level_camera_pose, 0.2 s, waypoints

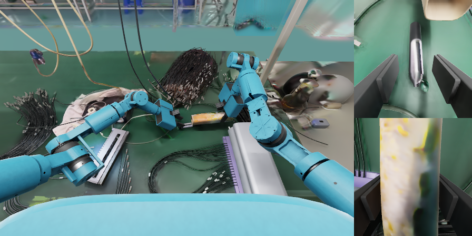R 223 664 538, -21 98 -5, -18 1 98, 51. L 22 710 535, 72 69 12, 16 1 -99, 42. Base. Head 0 52. Camera 762, 0 79 62, 100 0 0
R556666385479598495482501598051 L505677384572569512516501401042 B500500500 E500500

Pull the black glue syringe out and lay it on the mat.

R554666384479598495482501598040 L501672383572569512516500401042
